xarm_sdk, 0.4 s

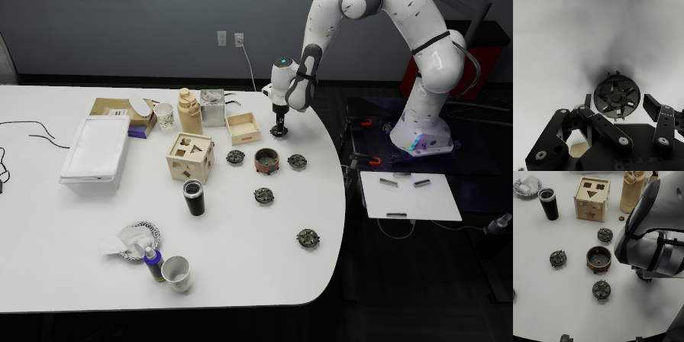R 481 -183 37, 0 0 -100, -2 100 0, 77. Camera 533 977 1140, 3 -64 -77, -100 -4 0
arm.set_servo_cartesian([480.5, -183.2, 37.1, -179.8, -0.1, -178.7])
arm.set_gripper_position(746)

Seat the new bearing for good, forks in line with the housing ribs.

arm.set_servo_cartesian([480.4, -183.3, 36.4, -179.7, -0.1, -178.7])
arm.set_gripper_position(353)
